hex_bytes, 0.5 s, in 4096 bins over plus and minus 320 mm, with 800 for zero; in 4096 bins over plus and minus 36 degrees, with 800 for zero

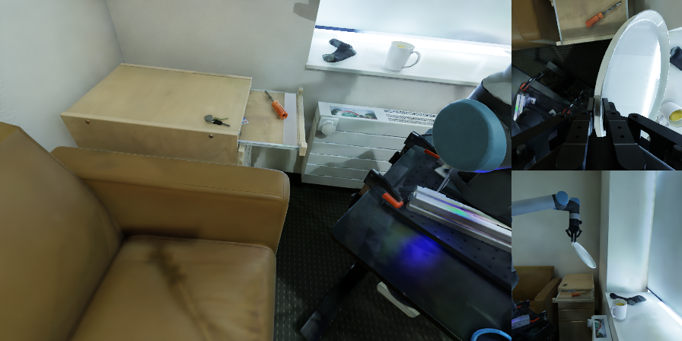R 321 -42 777, 0 100 -6, 22 5 97, 9. Camera 469, 4 72 69, 100 -6 0

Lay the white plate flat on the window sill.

8067FF8078007FF7F5FEF
